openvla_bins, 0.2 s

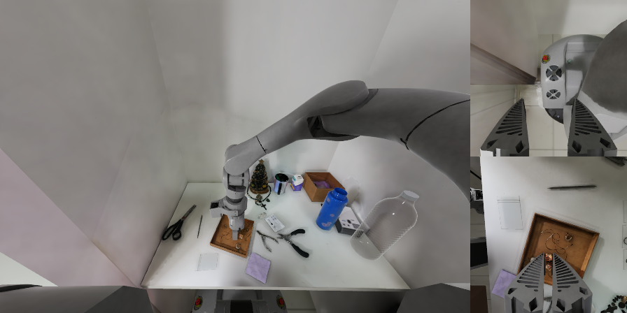R 0 353 606, 0 86 50, 1 -50 86, 18. L -198 770 513, 0 76 65, 100 0 0, 119. Base. Camera 631, 0 -87 -50

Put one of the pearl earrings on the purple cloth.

128 128 125 127 128 128 29 128 128 128 128 128 128 253 128 128 128
